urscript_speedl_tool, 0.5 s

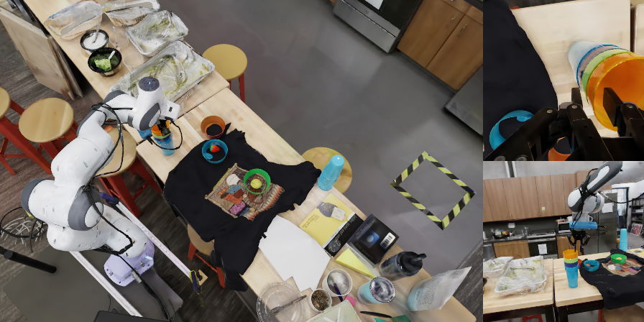R -326 1207 779, -8 99 9, -55 -12 83, 29. Camera 1449, 1 89 47, 100 -1 0

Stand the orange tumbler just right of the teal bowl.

speedl(in_tool([0.001, 0.000, 0.014, 0.00, 0.00, 0.00]), a=5)
rq_move(170)
